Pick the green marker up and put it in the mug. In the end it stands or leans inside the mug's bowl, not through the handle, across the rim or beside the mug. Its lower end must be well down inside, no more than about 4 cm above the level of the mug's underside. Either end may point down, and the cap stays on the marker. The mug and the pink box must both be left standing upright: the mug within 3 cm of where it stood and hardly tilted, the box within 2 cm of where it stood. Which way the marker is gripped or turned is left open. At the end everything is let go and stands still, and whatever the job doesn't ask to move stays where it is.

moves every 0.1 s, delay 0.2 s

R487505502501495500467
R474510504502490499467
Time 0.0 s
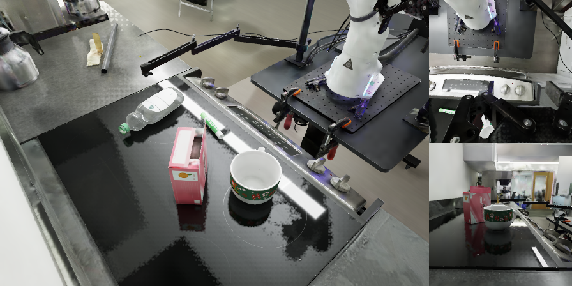C548 R601583392512598517565505425088e647503486

R460516505502486499471
R452519506503484499481
R448520506503483498492
R460515504503487498500
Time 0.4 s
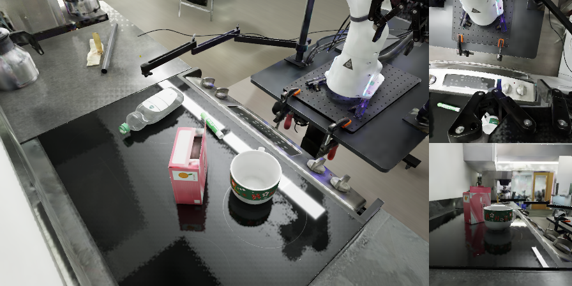C548 R592587394510597520575506434055e644501483

R460514504503486499500
R458513504503485499500
R452513504503483500500
R461509502502487499500
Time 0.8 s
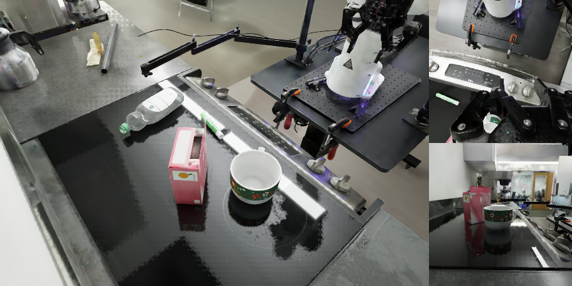C548 R581592396508597524583507445056e639499477

R459511502502486499500
R456512502502485499500
R451515504503483499500
R460511503503487499500
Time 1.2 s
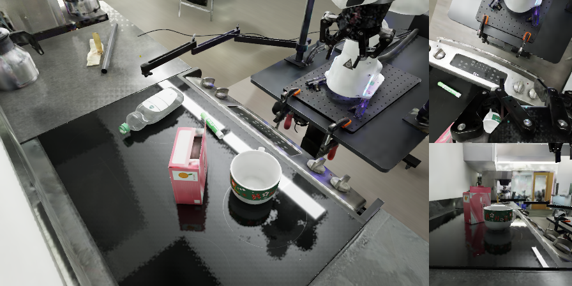C548 R572596397506596527589507455056e634497473

R459513503503487499500
R456514502503485499500
R451516503503483499500
R460512503502487499500
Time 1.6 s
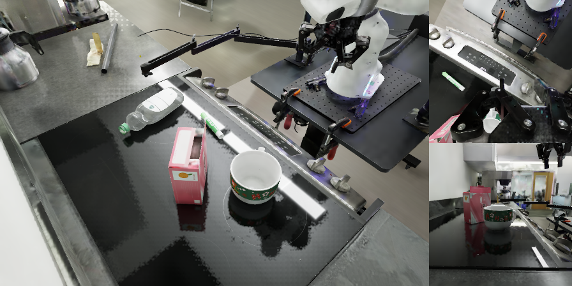C548 R562601398503595530594507468056e628496468

R458514503502486499500
R456515503502485499500
R451517504503483499500
R460513503503487499500
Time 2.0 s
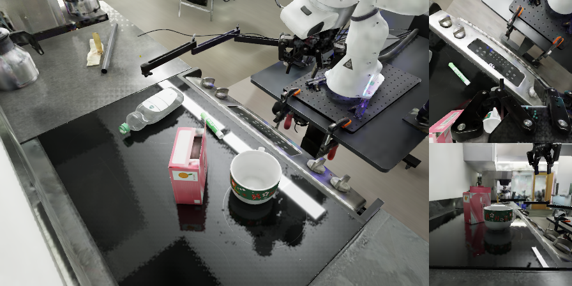C548 R550607400499595532598507484056e622495462

R459516503503486499500
R457518502503485499500
R452520503503483499500
R460516503502487499500
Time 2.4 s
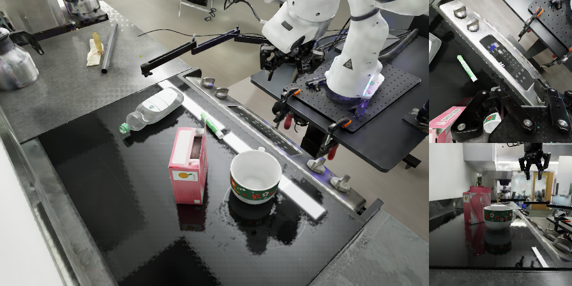C548 R540612401495594535600506497056e616496457

R460518503502486499500
R458520503503485499500
R454523504503483500500
R462518503502486500500
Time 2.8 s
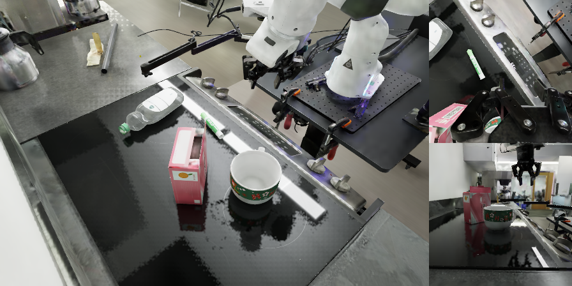C548 R531618402492593536599505509056e610497452

R462522503502486499500
R460524503503485499500
R456528504503483499500
R464522503503487499500
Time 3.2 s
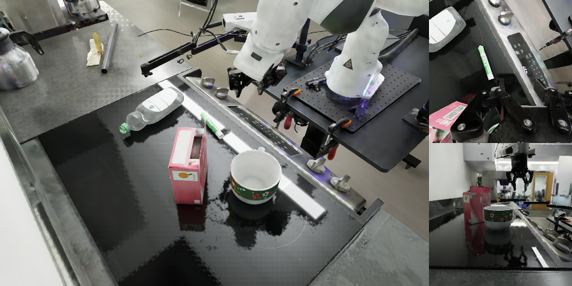C548 R522625403488592536597503523056e603499448

R467524503502487499500
R471523501502487500500
R473522501502487500500
R476521501502489500500
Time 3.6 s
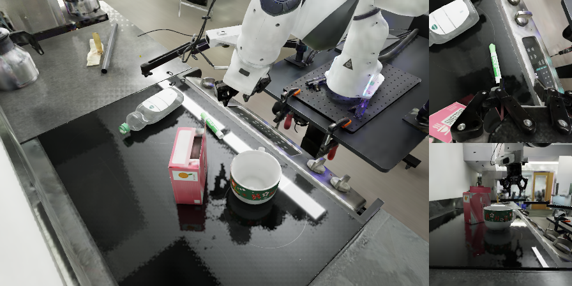C548 R514633404485592537594502535056e597501443

R478517501502491500500
R479514501501492500500
R481509501501493501500
R483507501500494501500
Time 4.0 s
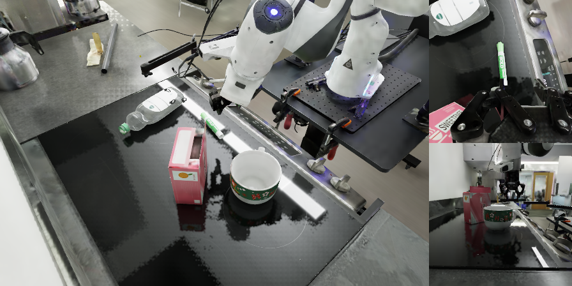C548 R510640405482591537590500544056e592504440

R485506501500494501500
R487507501500495500500
R487507501501495500500
R487507501501495501500
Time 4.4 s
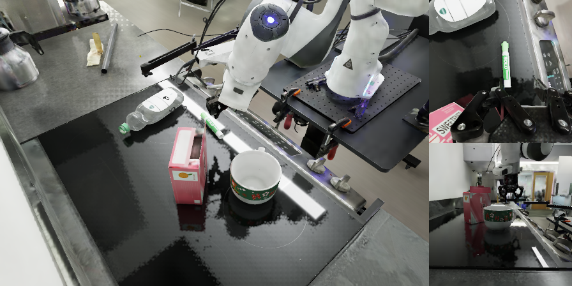C548 R509642405481591537588500547056e590505439

R488505501500496501500
R489502501500497501500
R490500501
R490498501
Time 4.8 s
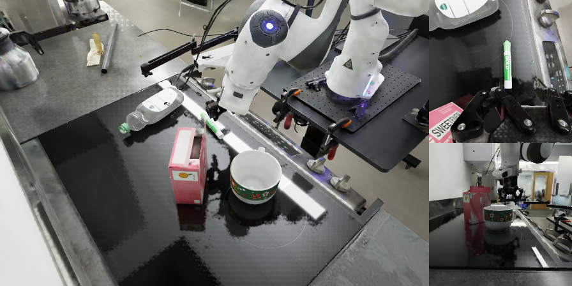C548 R508644405480591537587499549056e589506438

R490498501
R490498501
R491499501
R494500501
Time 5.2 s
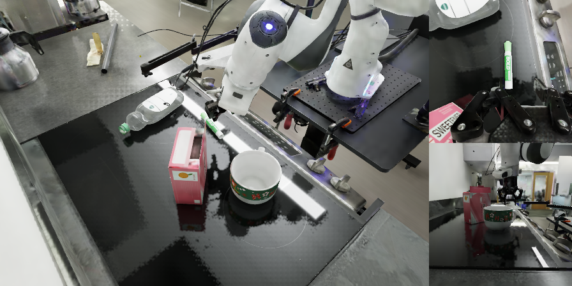C548 R507644405479591537587500550056e589506438

R497500500
hold
hold
hold
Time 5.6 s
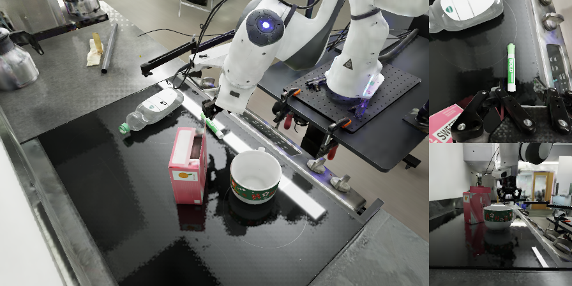C548 R505644405479591537586500550056e588506438

hold
R499512501
R497524503
R497523503
R496527505
R495526505
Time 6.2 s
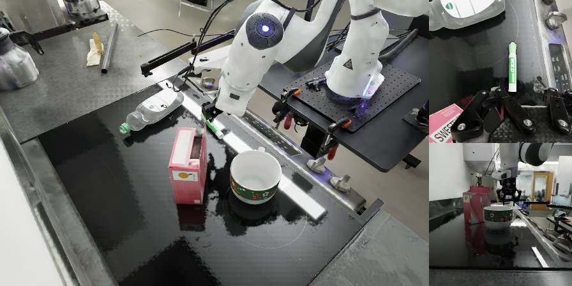C548 R505647406479591536585499552056e586508437

R494525505
R495522504
R495519503
R496515502
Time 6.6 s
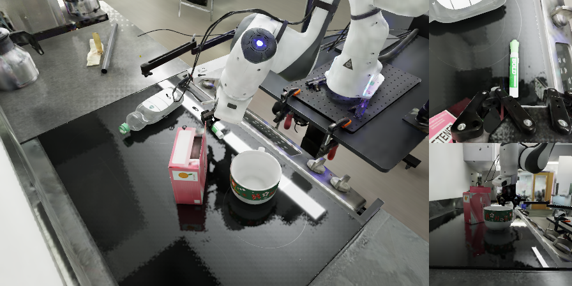C548 R504655407479591536585498553056e582511434

R496512502
R497509501
R497508502
R497508502
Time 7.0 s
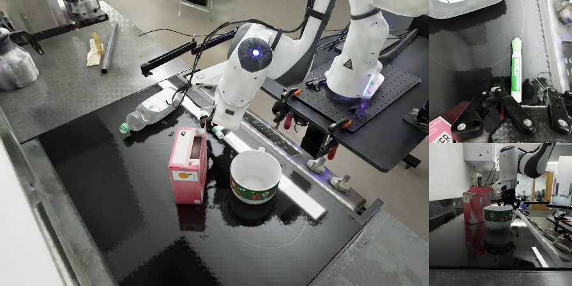C548 R503659408479591536585498553056e580513433

R498509502
R498507502
R499504501
R499502500
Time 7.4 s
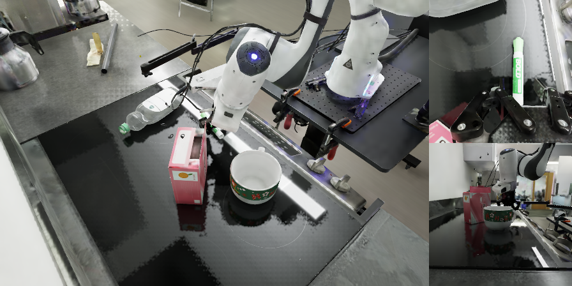C548 R503661409479591536585498553056e578514432

hold
hold
hold
hold
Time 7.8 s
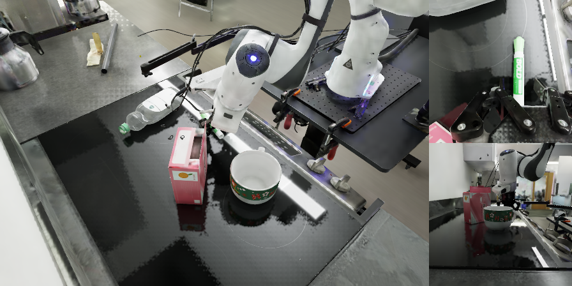C548 R503662408479591536585499552056e578515432

hold
hold
hold
hold
